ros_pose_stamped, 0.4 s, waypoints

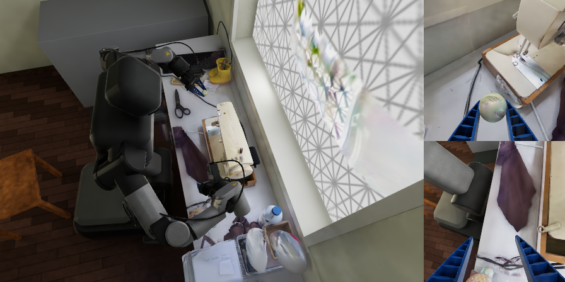R 263 -169 181, -44 51 -74, 89 34 -30, 57. L 288 337 194, 66 -42 -62, -47 -88 9, 31. Camera 274 -573 1381, 3 46 -89, 100 -7 0
right_pose: {position: {x: 0.2627, y: -0.1689, z: 0.1805}, orientation: {x: -0.569, y: -0.739, z: -0.071, w: 0.353}}
right_gripper: {position: 0.0574}
left_pose: {position: {x: 0.2884, y: 0.3368, z: 0.1943}, orientation: {x: 0.877, y: -0.201, z: 0.411, w: 0.146}}
left_gripper: {position: 0.0306}

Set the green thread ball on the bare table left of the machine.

right_pose: {position: {x: 0.2824, y: -0.2648, z: 0.1566}, orientation: {x: -0.406, y: -0.870, z: -0.072, w: 0.270}}
right_gripper: {position: 0.0503}
left_pose: {position: {x: 0.3617, y: 0.4014, z: 0.1339}, orientation: {x: 0.920, y: -0.060, z: 0.384, w: 0.051}}
left_gripper: {position: 0.0197}
